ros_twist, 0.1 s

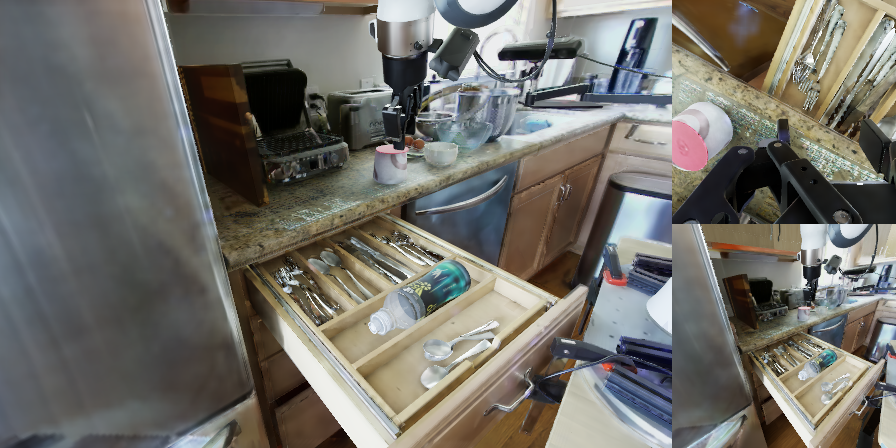R 496 73 183, 13 -31 -94, -16 93 -33, 55. Camera 152 650 340, 61 -65 -46, -74 -67 -4

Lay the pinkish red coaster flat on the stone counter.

twist: {linear: {x: 0.123, y: -0.125, z: -0.065}, angular: {x: -0.87, y: -0.37, z: 0.55}}
gripper: {position: 0.042}
